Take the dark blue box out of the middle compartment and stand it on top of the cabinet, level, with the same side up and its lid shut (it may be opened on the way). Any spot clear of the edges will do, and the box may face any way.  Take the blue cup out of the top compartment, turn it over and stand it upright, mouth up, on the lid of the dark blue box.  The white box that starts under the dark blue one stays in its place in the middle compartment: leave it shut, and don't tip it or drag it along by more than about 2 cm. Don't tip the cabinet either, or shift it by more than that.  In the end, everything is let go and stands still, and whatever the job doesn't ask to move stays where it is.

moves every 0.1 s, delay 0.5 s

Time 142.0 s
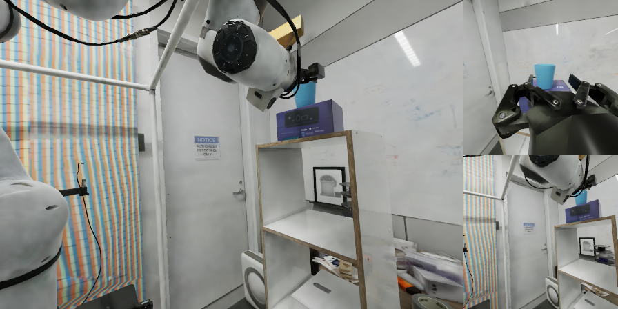C498 R559448382559485579580501440088e411440297

hold
hold
hold
hold
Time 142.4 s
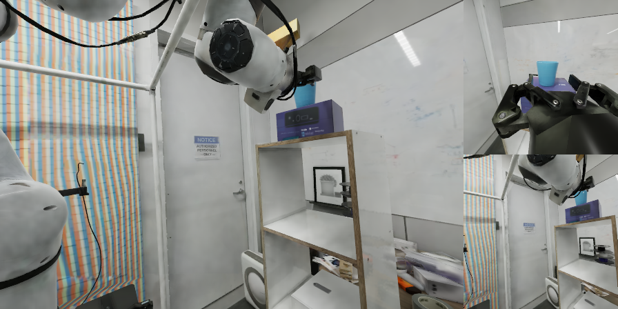C498 R557449382559487580580499441088e410440297

hold
hold
hold
hold
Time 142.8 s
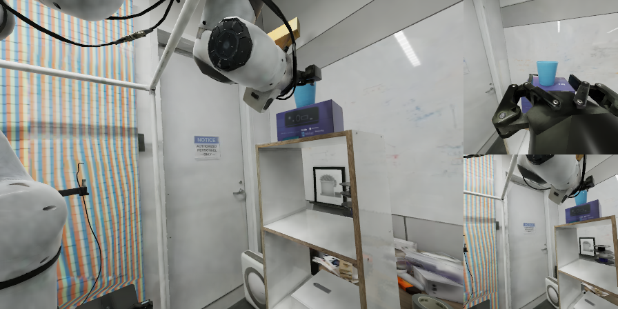C498 R557449381559487580581500441088e410440296

hold
hold
hold
hold
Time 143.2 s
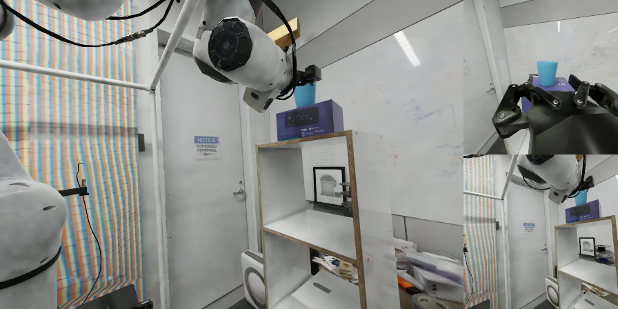C498 R557449382559487580581501441088e410440296

hold
hold
hold
hold
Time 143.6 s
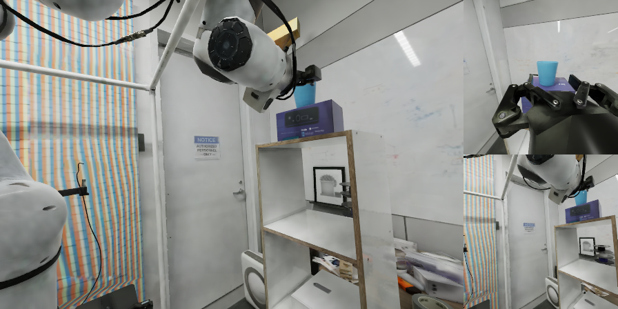C498 R557449382559487580581501441088e410440296

done
